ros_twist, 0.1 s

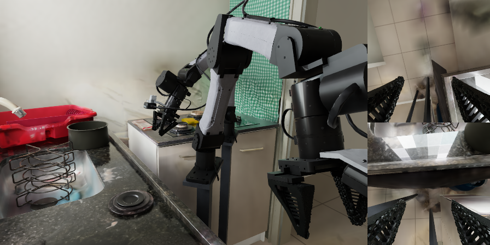R 227 76 92, 37 39 -84, 70 -71 -2, 84. L -274 573 137, -19 27 -95, 80 60 0, 93. Camera -186 922 348, 33 -91 -23, -94 -34 0

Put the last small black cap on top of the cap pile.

right_twist: {linear: {x: 0.079, y: -0.273, z: 0.003}, angular: {x: 0.00, y: 0.02, z: -0.60}}
right_gripper: {position: 0.084}
left_twist: {linear: {x: 0.000, y: 0.000, z: 0.000}, angular: {x: 0.00, y: 0.00, z: 0.00}}
left_gripper: {position: 0.094}
